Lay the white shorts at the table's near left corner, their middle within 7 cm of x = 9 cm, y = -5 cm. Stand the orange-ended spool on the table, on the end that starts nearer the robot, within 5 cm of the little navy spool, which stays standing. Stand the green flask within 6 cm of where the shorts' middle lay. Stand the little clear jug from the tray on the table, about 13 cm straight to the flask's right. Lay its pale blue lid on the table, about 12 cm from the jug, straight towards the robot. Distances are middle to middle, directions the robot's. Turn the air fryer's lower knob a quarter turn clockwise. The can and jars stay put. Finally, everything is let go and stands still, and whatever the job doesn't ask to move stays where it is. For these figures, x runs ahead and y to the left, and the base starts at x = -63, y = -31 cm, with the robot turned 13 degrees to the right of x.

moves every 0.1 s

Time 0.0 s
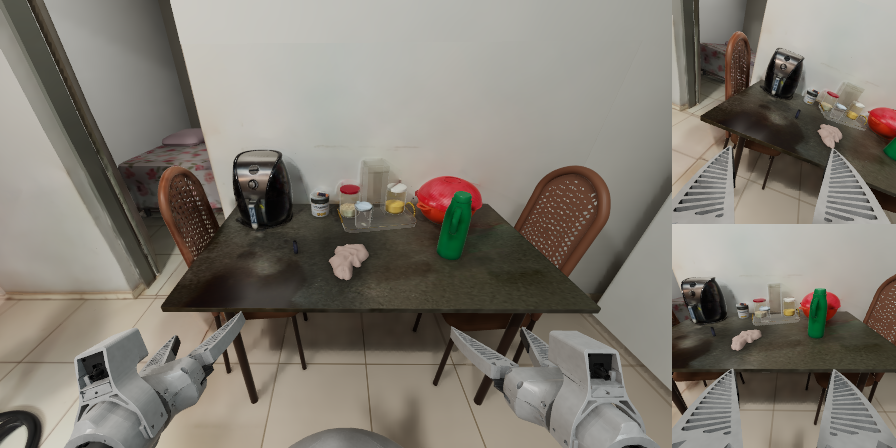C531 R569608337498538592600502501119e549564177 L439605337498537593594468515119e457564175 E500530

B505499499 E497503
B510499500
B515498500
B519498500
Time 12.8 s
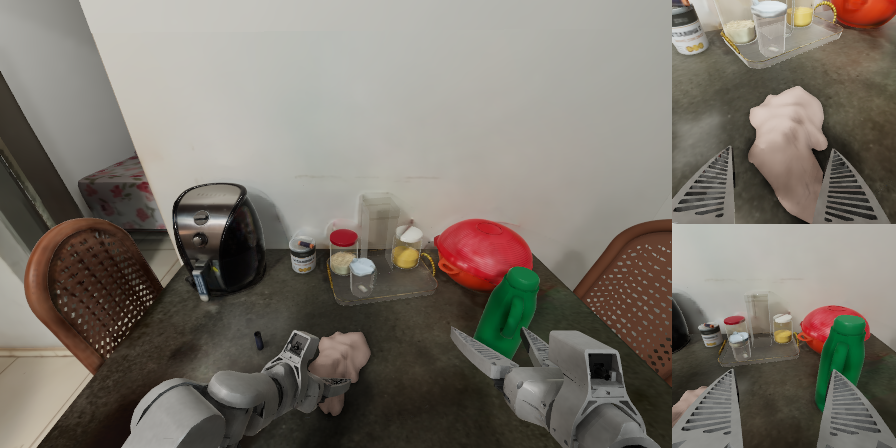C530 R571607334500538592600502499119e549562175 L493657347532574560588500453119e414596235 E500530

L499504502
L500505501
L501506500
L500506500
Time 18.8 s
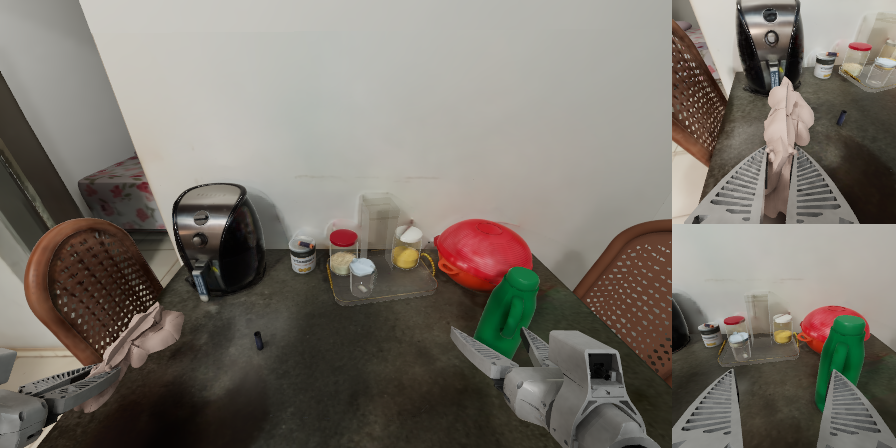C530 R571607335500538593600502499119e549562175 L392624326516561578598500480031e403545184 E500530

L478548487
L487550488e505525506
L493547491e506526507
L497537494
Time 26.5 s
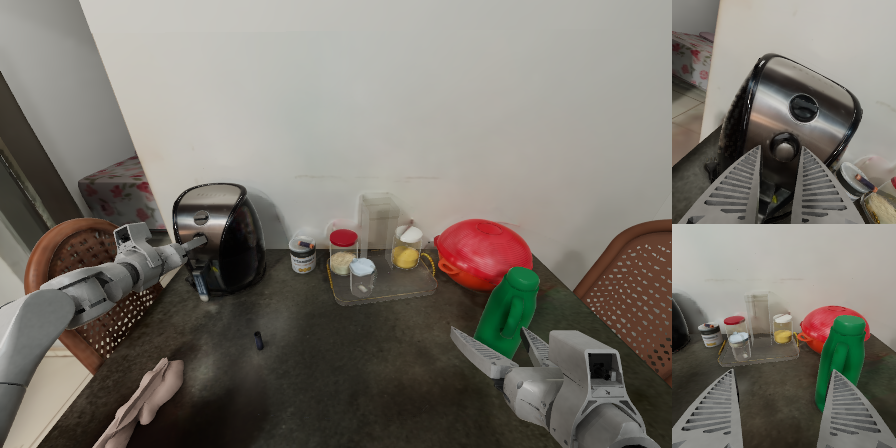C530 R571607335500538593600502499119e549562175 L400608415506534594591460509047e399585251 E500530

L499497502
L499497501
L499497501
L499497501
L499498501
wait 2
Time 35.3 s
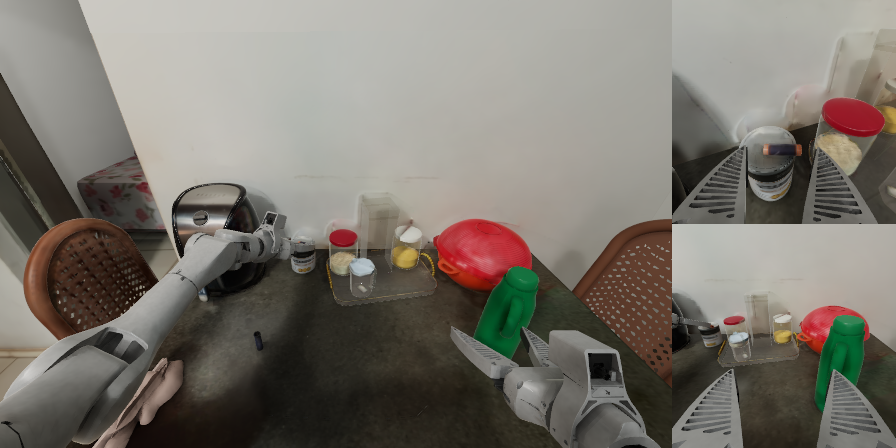C530 R571607335500538593600502499119e549562175 L471631446536551578591500458085e416574299 E500530

L505503508
L504504507
L503504506
L502503505
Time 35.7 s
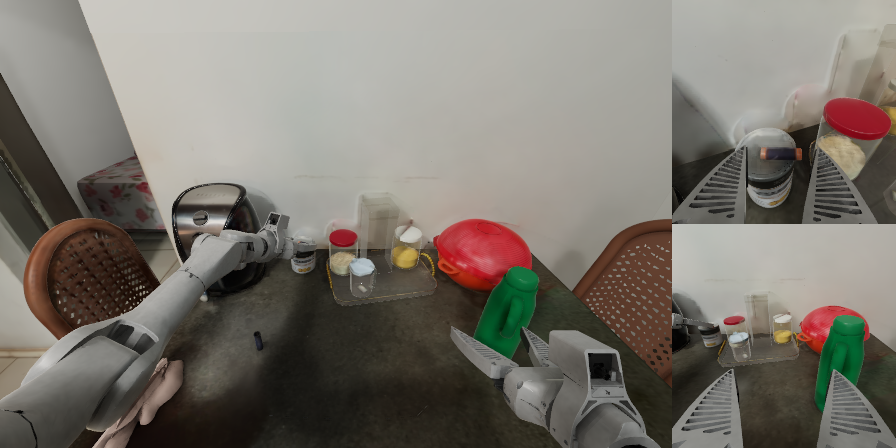C530 R571607335500538593600502499119e549562175 L473633448536551578591500458085e418573301 E500530

L502502505
L502503505
L502503505
L502502503
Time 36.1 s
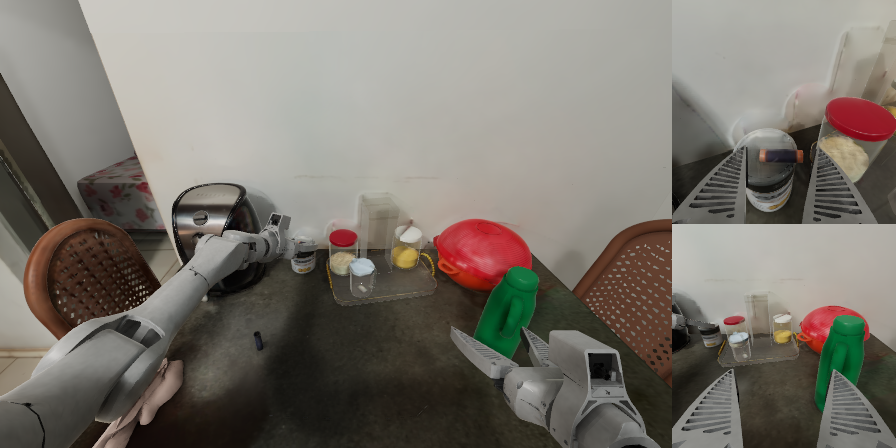C530 R571607335500538593600502499119e549562175 L474634450536551578591500458085e420573303 E500530

L501500502
hold
hold
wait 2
L500500500500500500495
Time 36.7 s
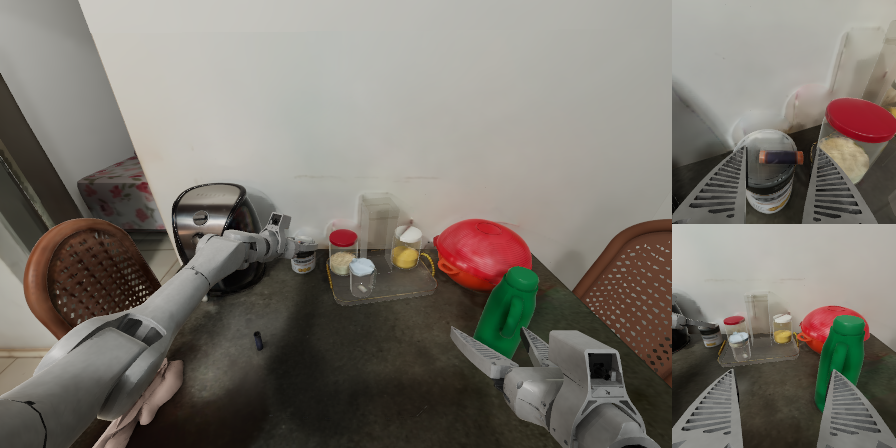C530 R571607335500538593600502499119e549562175 L474634450536550578591500458084e420572303 E500530

L500500500500500500495
L500500500500500500490
L500500500500500500490
L500500500500500500490
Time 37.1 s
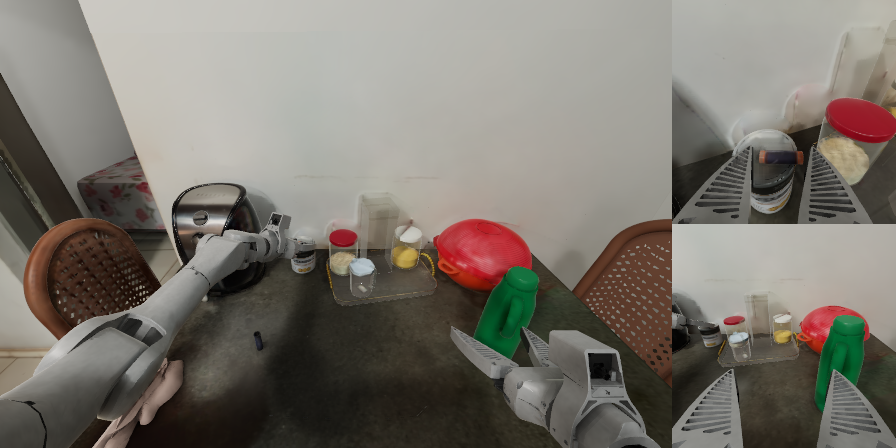C530 R571607335500538593600502499119e549562175 L474634450536550578591500458069e420572303 E500530

L500500500500500500490
L500500500500500500490
L500500500500500500490
L500501500500500500490
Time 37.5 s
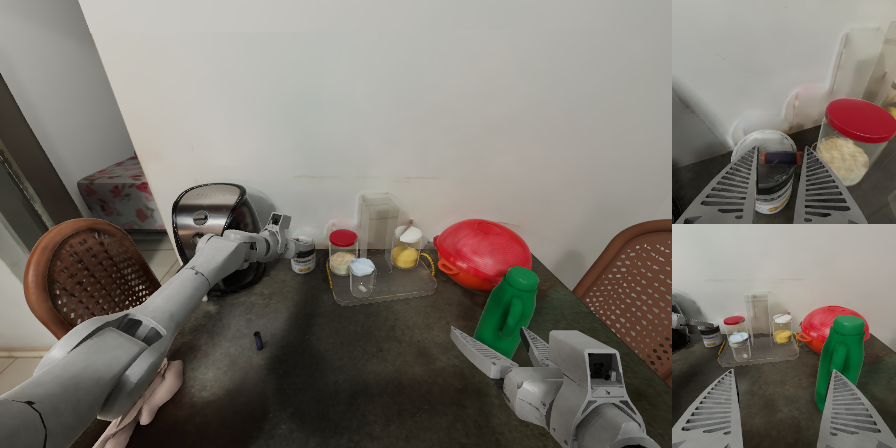C530 R571607335500538593600502499119e549562175 L474634450536550578591500458056e420572303 E500530

L500501500500500500490
L500501500500500500490
L500500500499500500495
L500501500499500500495
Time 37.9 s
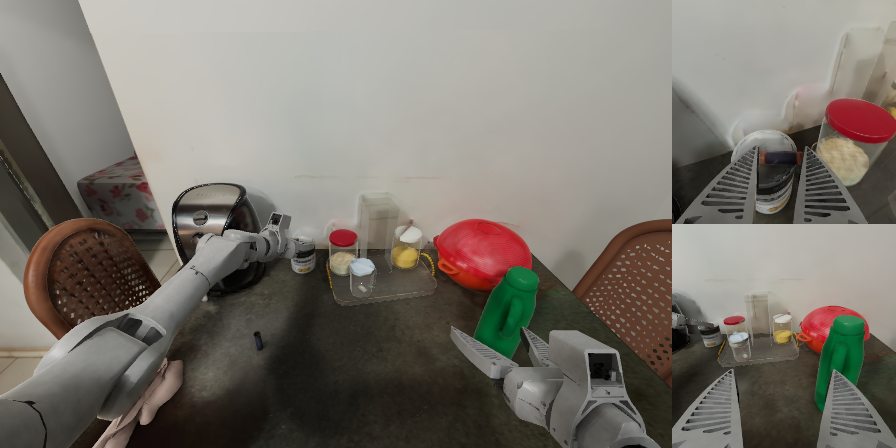C530 R571607335500538593600502499119e549562175 L474634450536551578591500458055e420572304 E500530

L500501500500500500495
L500501500500500500505
hold
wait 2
R493502503500497500460 L498494496
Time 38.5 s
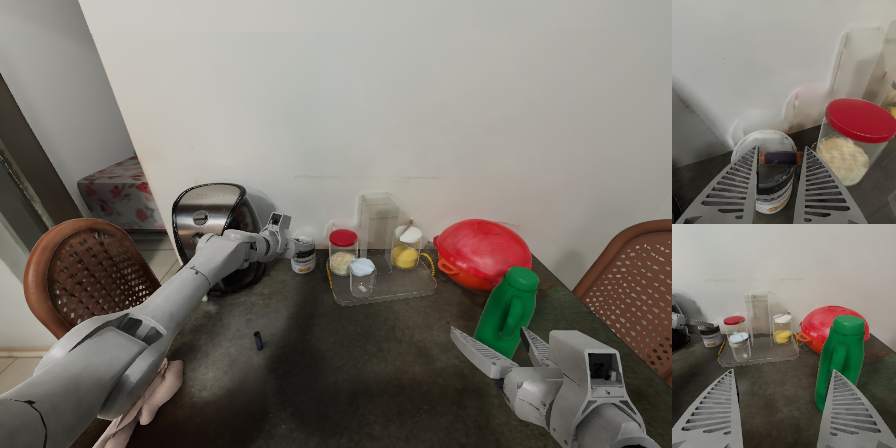C530 R570607335499538593600502500110e550563175 L474634450537551578591500457055e419573303 E500530

R486503505500494501460 L497487493
R470507511500486501460 L493482484502501501500
R456509516500480502466 L492480476504503503500
R446509520500477503474 L495490466510507507500
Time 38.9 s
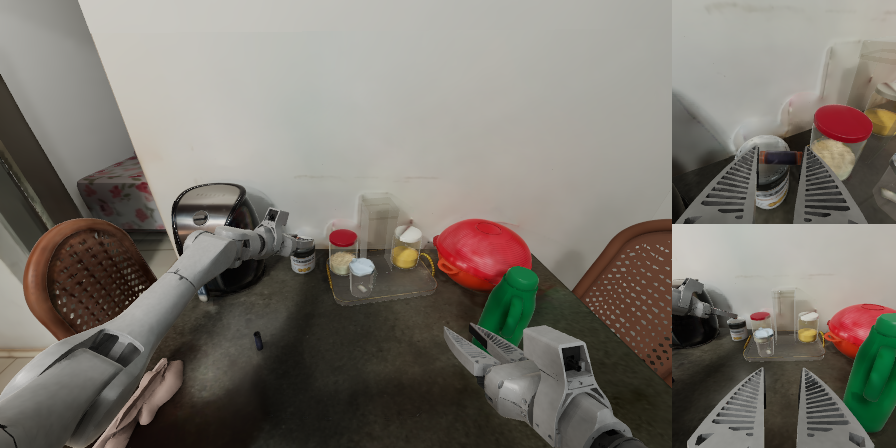C530 R557611339479539590598505521041e558572180 L473626443538547579589505454055e413575296 E500530

R443509522501475503495 L498498461515511510500
R442508522501474502500 L499506456517513512500
R443509523501474502500 L501507454517514512500
R443508523502474502500 L502507453517514512500
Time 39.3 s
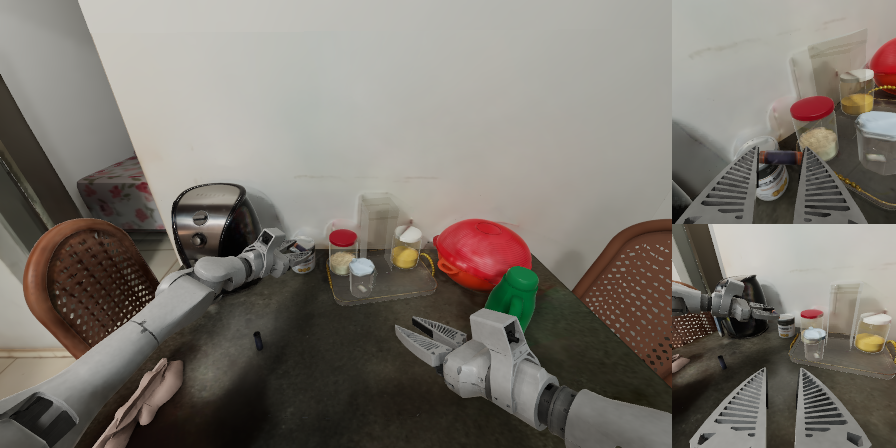C530 R534616346447537576584509554039e573589198 L473625427546534582577531444055e403579280 E500530

R442508523502474502500 L503506453517514512500
R443507524501474502500 L504505453518514511500
R444507525501474502500 L503504454518514511500e487499474
R447506525502475502500 L501505454517514512500
